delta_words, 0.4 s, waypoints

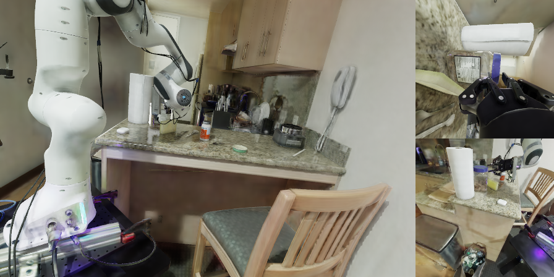R -212 171 1195, -38 21 90, -8 -98 19, 35. Camera 336, 4 28 96, 99 -15 0

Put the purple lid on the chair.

R away 1 tipaway 0 close 2
